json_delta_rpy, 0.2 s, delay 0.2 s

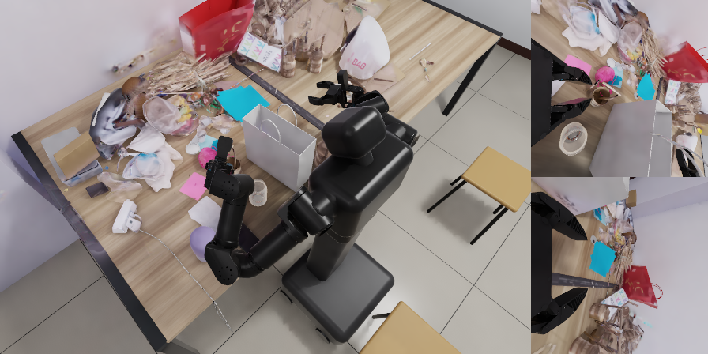R 475 -323 212, 91 29 -28, 30 -95 -1, 94. L 425 243 221, 51 -45 -73, -80 -57 -20, 30. Camera -222 628 1270, 39 -37 -84, -69 -72 0

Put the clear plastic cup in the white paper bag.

{"left": {"position": {"x": -33.6, "y": -24.9, "z": -7.0}, "rotation": {"roll": 7.7, "pitch": 4.3, "yaw": -9.4}}}
